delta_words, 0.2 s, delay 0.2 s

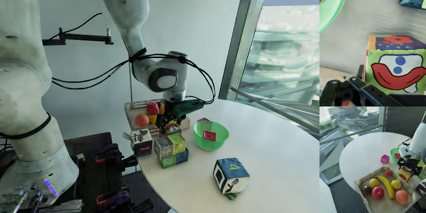R 65 439 586, -1 100 2, -83 0 -56, 88. Camera 493, 2 47 88, 100 -4 0

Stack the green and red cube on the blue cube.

R right 2 down 4 near 3 tipnear 1 tipright 1 close 45
